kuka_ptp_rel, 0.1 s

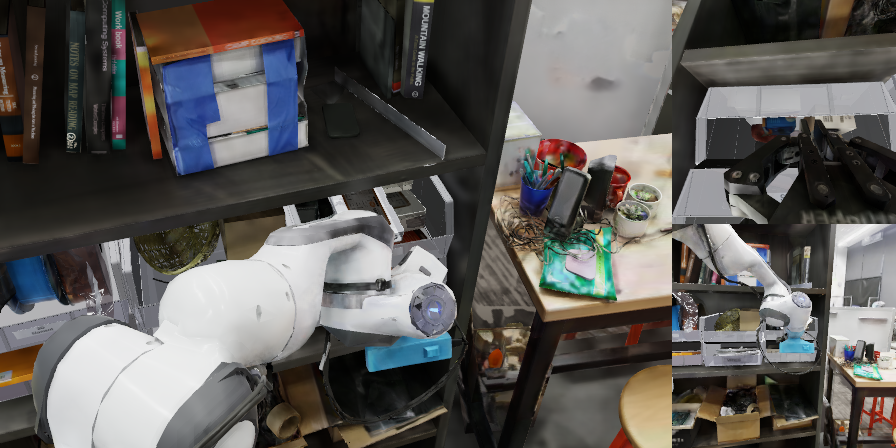R joints 28 2 -35 -128 71 143 -101, 632 -6 94, 55 46 -70, -62 79 4, 13. Camera -135 -309 1013, 67 33 -67, 44 -90 0

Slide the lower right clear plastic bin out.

PTP_REL {A1 0.05, A2 0.46, A3 0.13, A4 0.30, A5 0.30, A6 0.01, A7 -0.69}
GRIP(12.8)
